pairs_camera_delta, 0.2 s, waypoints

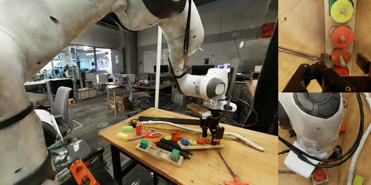R 344 235 599, -3 99 17, -9 -17 98, 60. Camera 398, -3 -98 -21

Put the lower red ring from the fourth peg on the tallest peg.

position x=-1 y=+0 z=+2 rotation rx=-0.1 ry=+0.3 rz=-0.1 grip=-1
